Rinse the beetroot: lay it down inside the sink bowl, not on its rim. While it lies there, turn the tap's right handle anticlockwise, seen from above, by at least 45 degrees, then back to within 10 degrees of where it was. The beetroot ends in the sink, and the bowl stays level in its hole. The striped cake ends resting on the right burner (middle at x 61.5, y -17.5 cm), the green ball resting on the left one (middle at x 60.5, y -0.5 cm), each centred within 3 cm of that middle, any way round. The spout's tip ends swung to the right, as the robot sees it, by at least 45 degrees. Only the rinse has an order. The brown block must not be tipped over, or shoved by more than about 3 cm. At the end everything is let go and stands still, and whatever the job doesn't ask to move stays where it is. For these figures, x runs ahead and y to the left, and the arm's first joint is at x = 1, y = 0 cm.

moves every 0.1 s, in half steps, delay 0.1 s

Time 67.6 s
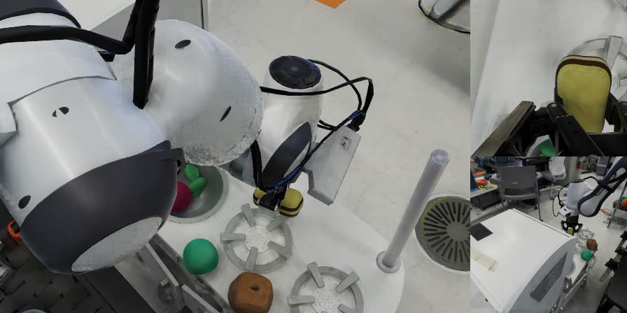C557 R517729380500600499459499409041e464582317

R505506505
R507506507
R507504507
R507504507
R507504507
R507506505
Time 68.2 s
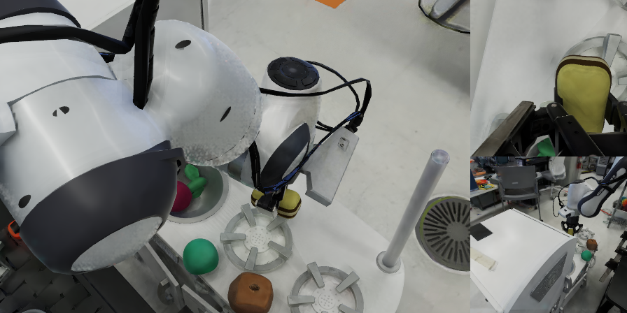C557 R517729380500600499459499409041e464582317

R505506505
R505506503
R503508504
R500506502
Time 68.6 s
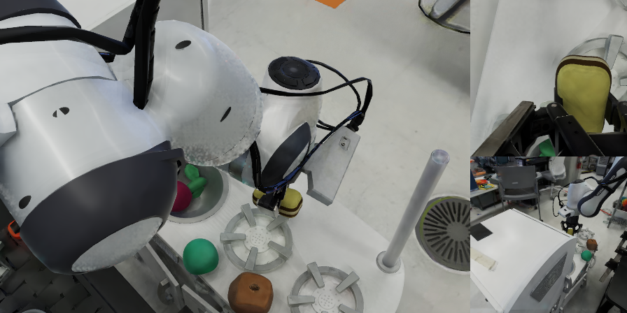C557 R517730381500600499459499409041e464583317

R500506502
hold
hold
hold
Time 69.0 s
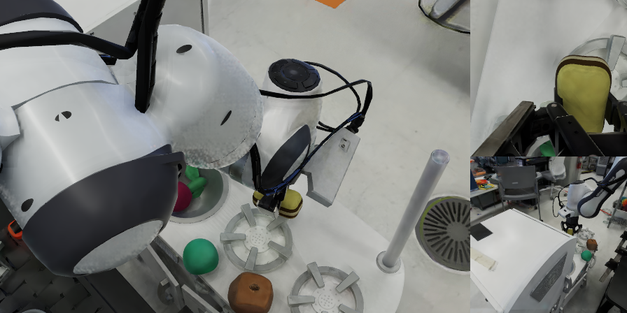C557 R517731381500600500459500409041e464584317

hold
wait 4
R510498476500514500490
R521498454500528500490
R532498432500540500490
